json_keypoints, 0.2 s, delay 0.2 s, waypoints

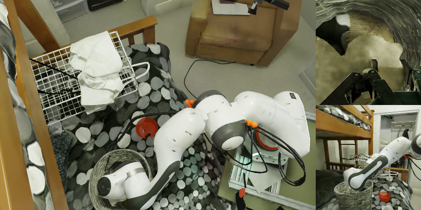R 454 409 74, -34 -14 -93, -93 -14 35, 40. Camera 375 421 1291, 13 -34 -93, -94 -35 0
{"arm": {"points": [493.9, 425.7, 186.2, 481.1, 412.9, 63.9, 426.0, 404.8, 85.0]}}

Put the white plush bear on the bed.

{"arm": {"points": [496.0, 426.2, 217.8, 464.7, 410.6, 102.6, 446.2, 407.9, 109.7]}}
